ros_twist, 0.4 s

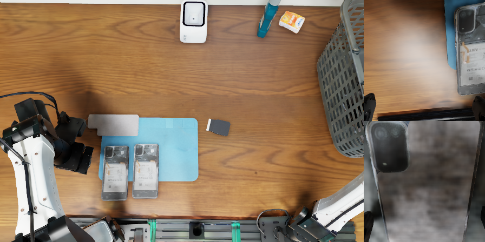R 313 -502 41, 7 2 -100, 25 -97 -1, 97. L 203 342 121, -2 -1 -100, -24 -97 1, 84. Camera 41 60 919, 31 -1 -95, -5 -100 0

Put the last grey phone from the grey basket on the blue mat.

right_twist: {linear: {x: 0.003, y: -0.003, z: 0.006}, angular: {x: -0.02, y: -0.01, z: 0.00}}
right_gripper: {position: 0.094}
left_twist: {linear: {x: 0.005, y: -0.005, z: -0.001}, angular: {x: 0.00, y: 0.00, z: 0.01}}
left_gripper: {position: 0.083}
